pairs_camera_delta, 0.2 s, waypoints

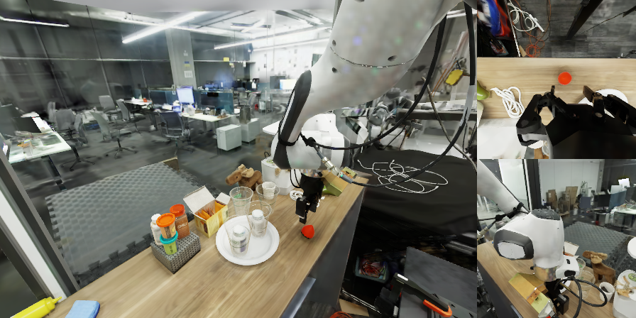R 236 192 664, 4 92 39, -68 31 -66, 66. Camera 541, -5 -92 -40

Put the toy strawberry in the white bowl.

position x=+6 y=-2 z=-4 rotation rx=+0.8 ry=+0.4 rz=+0.0 grip=-1
